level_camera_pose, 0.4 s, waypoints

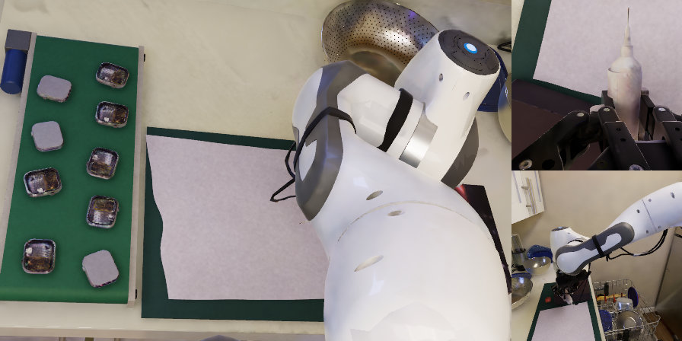R 332 754 446, 1 100 1, -43 0 90, 27. Camera 859, 21 82 53, 97 -25 0
R583688361501600501457500590027

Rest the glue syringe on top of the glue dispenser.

R616689358500600500488500599000
